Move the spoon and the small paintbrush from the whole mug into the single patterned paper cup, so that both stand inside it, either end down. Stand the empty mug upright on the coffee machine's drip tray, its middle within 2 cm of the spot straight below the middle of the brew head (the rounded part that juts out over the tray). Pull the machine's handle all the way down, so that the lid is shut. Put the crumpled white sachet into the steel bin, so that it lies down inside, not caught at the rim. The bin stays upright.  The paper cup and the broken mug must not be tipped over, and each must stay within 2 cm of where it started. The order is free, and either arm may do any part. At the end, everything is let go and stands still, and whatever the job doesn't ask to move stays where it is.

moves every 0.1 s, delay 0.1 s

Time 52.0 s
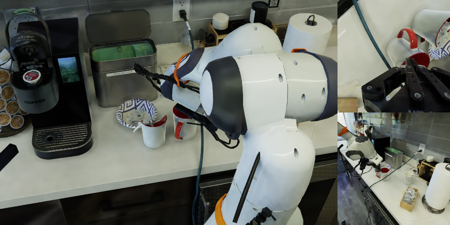C542 R521715482477590538414463535005e543594363

hold
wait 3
R501486496
R502472492
R503455486
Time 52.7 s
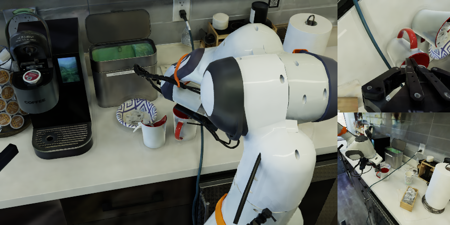C542 R521714482477590538414464535005e543594361

R503443481
R504436478
R505433476
R507435479
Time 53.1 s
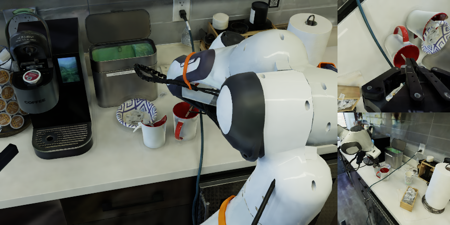C542 R522699478478590538414464535005e548593348

R509438484498500500495
R516456503497500499495
R521472521495500498495
R525487536494501497495
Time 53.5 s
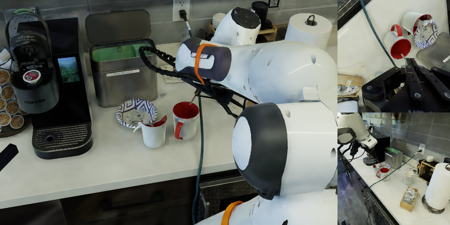C542 R525682474477589538414463535005e551594335

R520497535494500497495
R521502541494499496495
R523504545494499496495
R527502550494498496495
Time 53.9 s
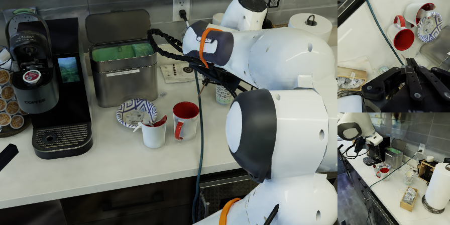C542 R531679481480591536414466538005e550594341

R523502542495498496495
R523502544495498496495
R522501546494498497495
R525500550494498497495
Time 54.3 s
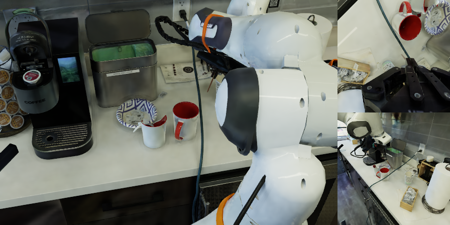C542 R538680489483593533414470540005e548593351

R520500543495498498495
R519501545495498498495
R519502547495498498495
R520501548495498498495
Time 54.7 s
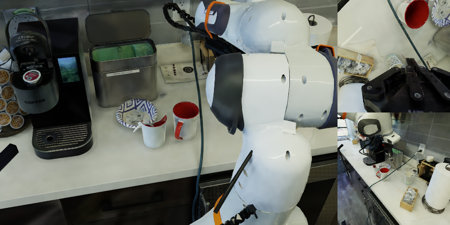C542 R546679499487595529413475542005e545594363

R517501544495497498495
R514502541496497499495
R511502537496497499495
R509501533497497499495
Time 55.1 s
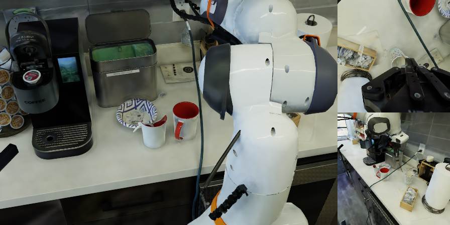C542 R552679507489596526413478544005e543597373

R507500529497497500495
R504500526498497500495
R503500523498497500495
R502500521498497500495
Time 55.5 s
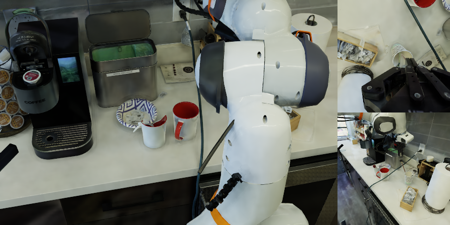C542 R555680513491597524413481545005e542599380

R502501520498497501495
R502501520498497501495
R501501519499497501495
R499501516499497501495
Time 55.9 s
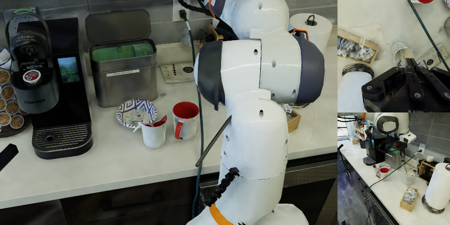C542 R557679516491597523413482545005e542601384

R497501514499496501495
R496501512499496501495
R495500511499496501495
R495500511499497501495
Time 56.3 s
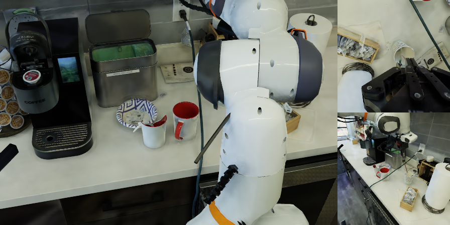C542 R558680517491597522412482545005e542602385

R496500510
R498500508
R498499505
R499499502
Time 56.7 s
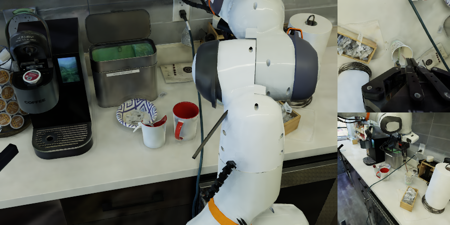C542 R557680520490597521412482543005e541603388

R499498500
R500499498
R500499498
R500500497
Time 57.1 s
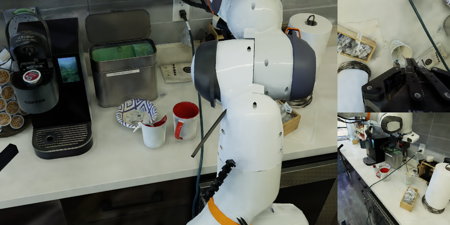C542 R557680521490597521411482543005e541604389

R499500497
R499500497
R499500497
R499500497
R499500497
R500511501498500500495
R500522505495500501495
R501534511492500501495
R503543518490500500495
R505546524489499500495
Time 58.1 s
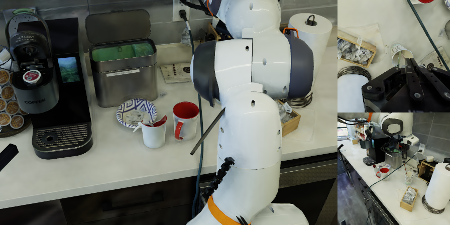C542 R556684519489598517412483544005e541605390

R506545527489499500495
R506534525492499500495
R505529523494499500495
R504524519496499500495
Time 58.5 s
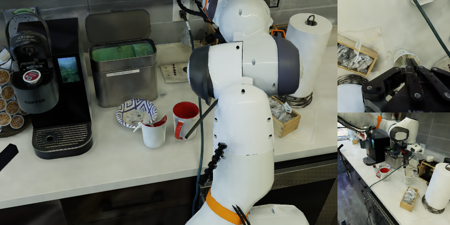C542 R556698523489599505412488545005e540614402

R503517516
R503515513
R503514512
R502514510499500501495
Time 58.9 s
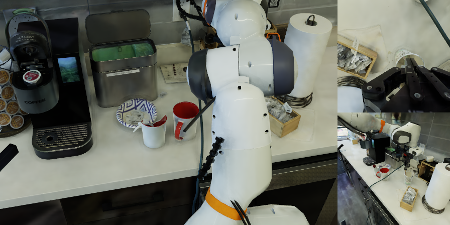C542 R557703525490599502411490545005e540618407

R502511510
R502511510
R502511509
R502512509
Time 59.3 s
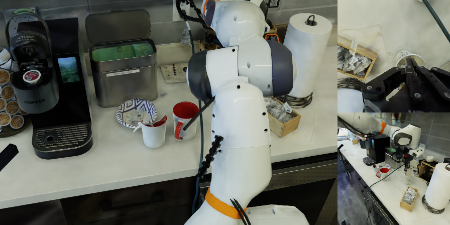C542 R557705526490599501412490546005e540620408

R503512509
R503511509
R503509510
R503506510
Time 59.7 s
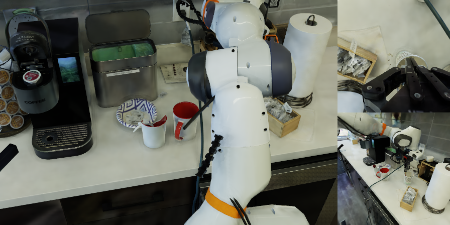C542 R557708525489599500412491546005e540621409

R502505511
R502504511
R503504511
R503504510
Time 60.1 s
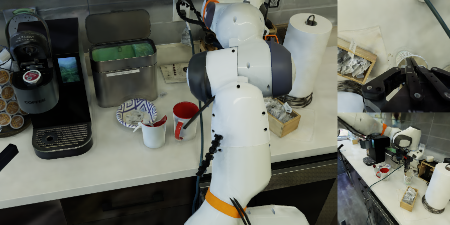C542 R557709526489599500412490546005e540621410

R503503507
R501502504
R499500502
hold
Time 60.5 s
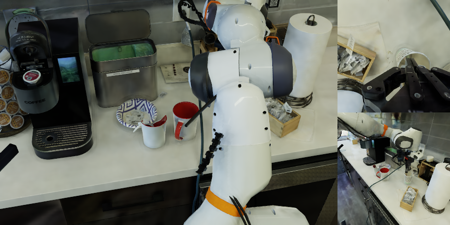C542 R558710528489599501412489546005e541622411

hold
hold
hold
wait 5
R500500498500500500529
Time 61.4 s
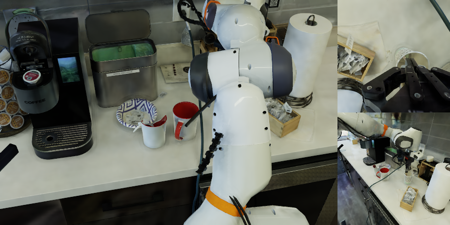C542 R557710528489599502411489545005e541623411

R500500498500500500529
R500500498500500500527
R500500498500500500518
R500500498500500500509
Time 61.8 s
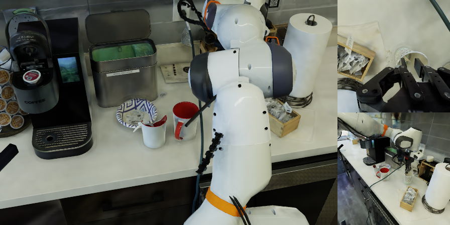C542 R557710528489599502411489545029e541623411

hold
hold
hold
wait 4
R501485498
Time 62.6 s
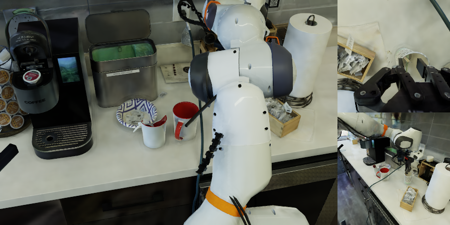C542 R557710528489599502412489545034e541622411

R501472498
R500457493500499499500
R499446488500499499500
R490461478503497496508
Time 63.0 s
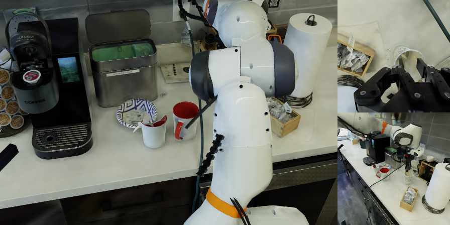C542 R557702528488599504412487545034e541619408

R482480469506495494508
R475500461508494493506
R472512456509493493507
R472516453510493493507
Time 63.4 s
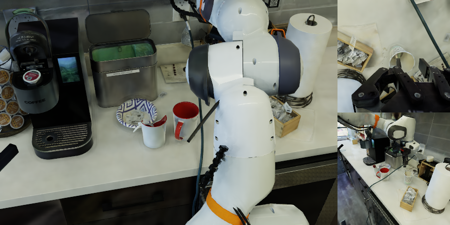C542 R551695523492599511409488540043e539610398

R473516451510494493505
R482510461507496495500
R481508462508496495507
R480507465509496495507
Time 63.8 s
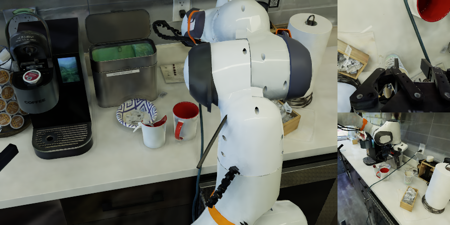C542 R543700513496598519406489532049e538602386

R476509463511495494505
R481506471508497495500
R479506469509496495507
R478506470510496495507
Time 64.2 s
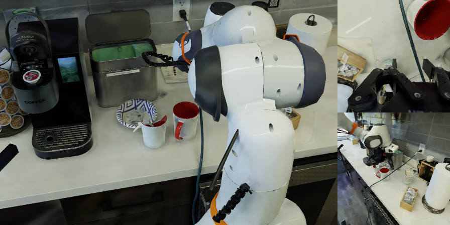C542 R536704503499596529404492526055e539597374

R475508467511495494507
R480505474508497496500
R479505473509496497507
R479504474510496496507
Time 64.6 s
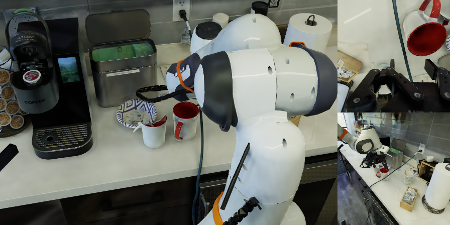C542 R530707495502593537402494520063e541595367

R478505473510496495507
R482504476509497496500
R486502481508498497506
R491500486507499497506
